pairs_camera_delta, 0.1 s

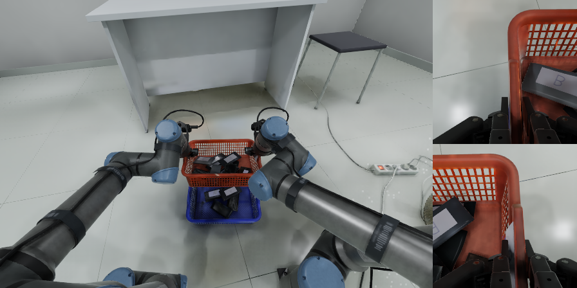R 188 51 835, 3 32 95, 100 -2 -3, 17. L -139 59 843, 3 32 95, 100 -2 -3, 17. Camera 894, -3 -70 -71

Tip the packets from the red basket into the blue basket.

R: position x=+0 y=+1 z=-2 rotation rx=-0.1 ry=-0.1 rz=+0.1 grip=-16 | L: position x=+0 y=+1 z=-1 grip=-17
